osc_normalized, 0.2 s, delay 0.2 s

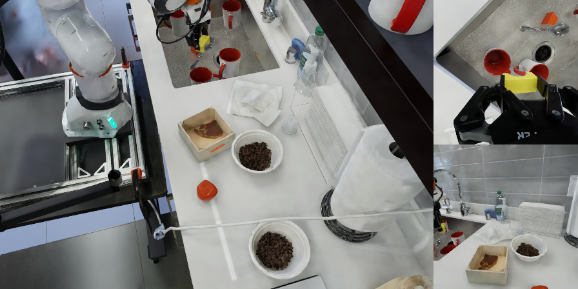R 353 208 79, 12 11 -99, 61 77 16, 61. Camera 181 -791 942, 12 53 -84, 97 -22 0

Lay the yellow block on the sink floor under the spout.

[0.046, 0.238, -0.183, -0.006, -0.013, 0.059, 0.53]
